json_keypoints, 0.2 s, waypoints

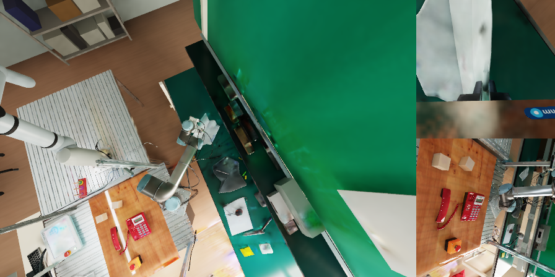R 473 516 122, 18 15 -97, -64 77 -1, 9. Camera 405 125 1422, 10 19 -98, 89 -46 0
{"arm": {"points": [451.3, 498.6, 238.5, 482.7, 505.1, 122.0, 464.3, 527.2, 121.8]}}

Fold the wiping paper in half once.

{"arm": {"points": [487.3, 447.5, 263.5, 518.0, 456.6, 147.4, 506.3, 472.8, 147.3]}}
